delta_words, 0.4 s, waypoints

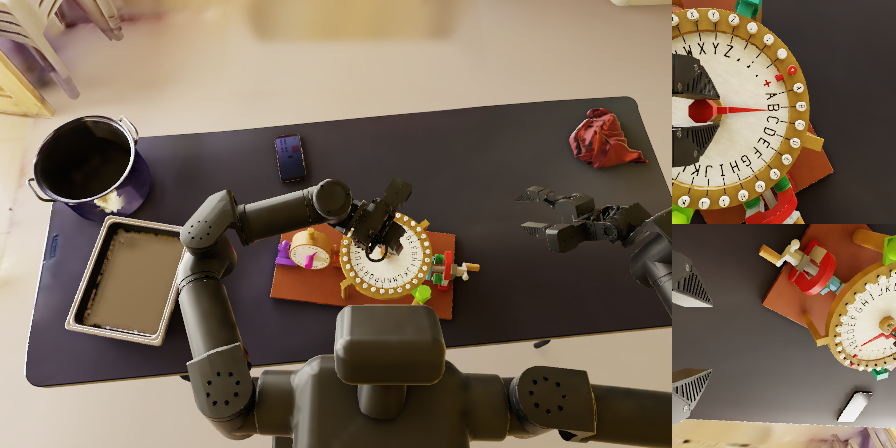R 423 1098 490, -42 80 42, -26 -55 79, 60. L 104 1173 434, 13 98 14, 82 -3 -57, 22. Camera 1351, -2 92 39, 100 2 0

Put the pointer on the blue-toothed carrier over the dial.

R right 0 open 1 L left 1 down 3 near 2 tipaway 0 close 22
